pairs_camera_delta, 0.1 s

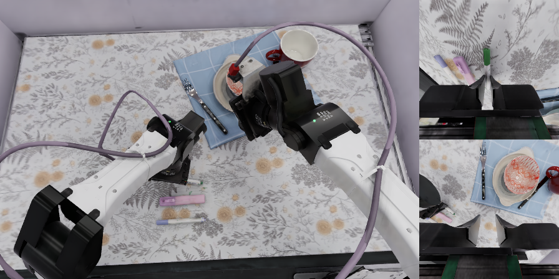R 90 -49 642, -40 -23 89, 79 -59 20, 37. L -80 106 730, -20 42 88, 11 -89 45, 11. Camera 746, 0 -32 -95

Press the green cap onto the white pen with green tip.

R: position x=-1 y=+2 z=+0 rotation rx=-0.3 ry=-0.2 rz=-0.4 grip=+1 | L: position x=+0 y=+1 z=+0 rotation rx=-0.1 ry=+0.1 rz=+0.0 grip=-11
